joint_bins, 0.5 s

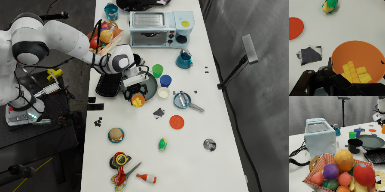R joints -8 32 -1 -109 -60 130 -52, 607 -223 132, 0 -67 -74, -100 1 0, 75. Camera 447 -711 1207, 17 42 -89, 93 -36 1

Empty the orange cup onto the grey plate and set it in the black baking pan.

106 131 158 138 199 135 97 103
